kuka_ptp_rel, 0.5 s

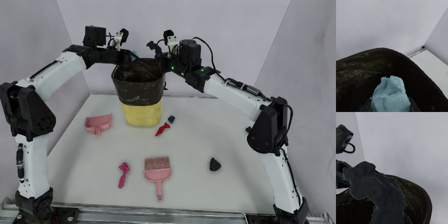R joints 42 129 130 -4 4 4, 506 39 400, 79 62 -5, 61 -79 -8, 25. L joints -17 119 125 -28 23 -2, 551 163 370, 70 -62 -35, -60 -78 18, 40. Camera -161 -12 682, 75 1 -66, 3 -100 2

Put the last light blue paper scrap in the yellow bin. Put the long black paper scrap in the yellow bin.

R: PTP_REL {A1 0.75, A2 9.34, A3 10.37, A4 -4.08, A5 -0.72, A6 -2.06}
R: GRIP(0.0)
L: PTP_REL {A1 3.83, A2 6.32, A3 4.38, A4 1.31, A5 3.03, A6 5.02}
L: GRIP(0.0)
